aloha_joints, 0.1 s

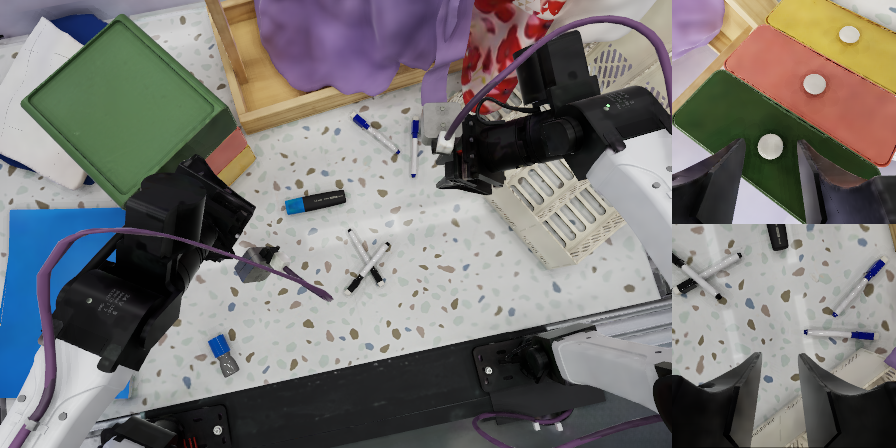R joints 4 87 70 -57 -43 -67, 301 -186 150, 15 70 -70, 98 -22 0, 33. L joints -33 78 62 -34 -10 108, 349 147 194, 63 -21 -75, -47 67 -58, 44. Camera 147 -4 758, 18 -3 -98, -21 -98 0
[-0.583, 1.355, 1.084, -0.595, -0.171, 1.883, 0.51, 0.074, 1.514, 1.225, -0.987, -0.749, -1.162, 0.38]

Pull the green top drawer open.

[-0.561, 1.373, 1.090, -0.576, -0.154, 1.902, 0.50, 0.074, 1.514, 1.225, -0.987, -0.749, -1.162, 0.37]
